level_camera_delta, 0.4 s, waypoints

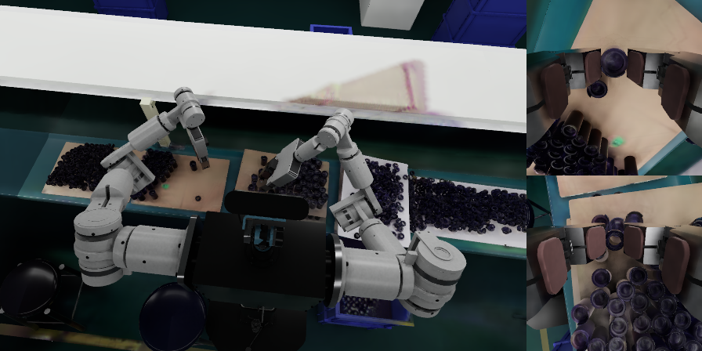R 22 1157 609, -43 89 14, 33 1 94, 21. L -249 1247 747, 0 100 1, 41 1 -91, 32. Camera 1309, 2 88 48, 100 -2 0

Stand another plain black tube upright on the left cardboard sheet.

R373512499505495513499 L502531496499501500499
